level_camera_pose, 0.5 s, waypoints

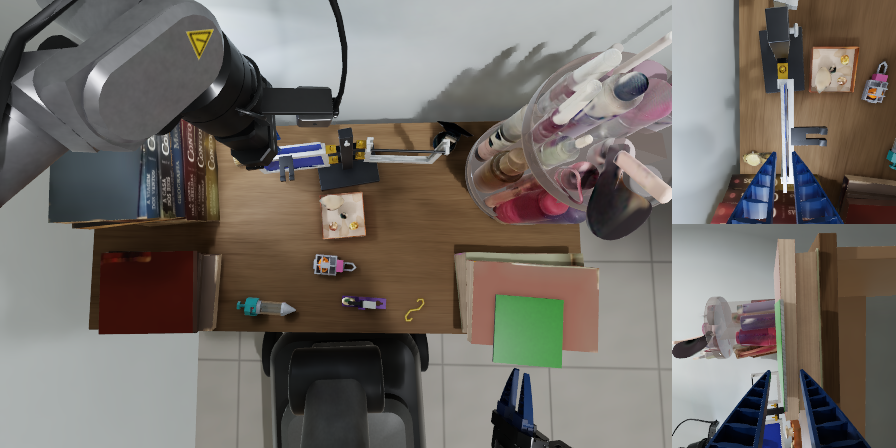R 317 639 -247, 22 11 97, -4 99 -10, 29. L -121 486 164, 15 99 2, 10 1 -99, 15. Camera 700, -5 100 7, 100 5 0
R579660188522511597496599490029 L470621291515599502510501401015

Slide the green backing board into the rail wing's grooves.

R581660197522511597496599490028 L470621291515599502510501401014
